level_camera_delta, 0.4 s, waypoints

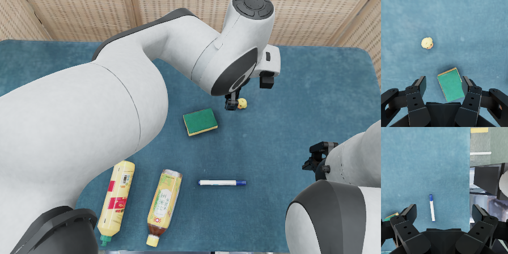R 238 542 69, 0 100 -3, -8 -3 -100, 85. L 118 684 343, 3 100 1, -7 1 -100, 56. Camera 853, 2 94 34, 100 -2 0

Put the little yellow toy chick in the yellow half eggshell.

L568593547499498503501
